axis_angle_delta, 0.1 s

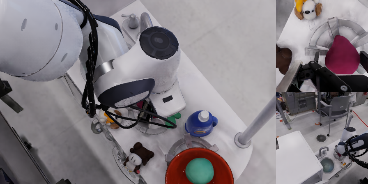R 629 -13 41, -1 -1 -100, 82 57 -2, 75. Camera 418 -250 983, 20 29 -94, 82 -58 0

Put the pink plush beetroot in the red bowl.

position: 0.9 -0.1 -0.1; rotation: 0.89 -0.28 -0.35 0.9; gripper: 7.1
